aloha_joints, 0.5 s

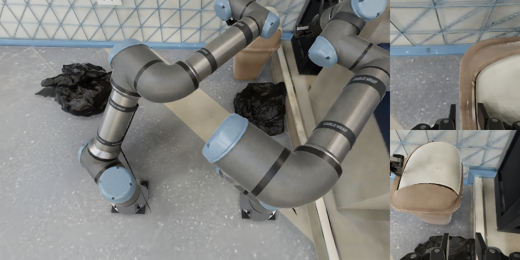R joints 52 -106 103 -115 -65 -39, 530 -371 430, 59 7 -80, 12 -99 0, 35. L joints 45 -52 49 -101 -76 -45, 717 -159 296, 34 1 -94, 4 -100 0, 29. Camera -194 4 1030, 46 1 -89, 4 -100 2
[0.786, -0.911, 0.853, -1.756, -1.324, -0.794, 0.33, 0.904, -1.842, 1.792, -2.004, -1.132, -0.683, 0.40]

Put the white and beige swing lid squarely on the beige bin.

[0.775, -1.100, 0.945, -1.655, -1.322, -0.803, 0.33, 0.904, -1.842, 1.792, -2.004, -1.132, -0.683, 0.41]
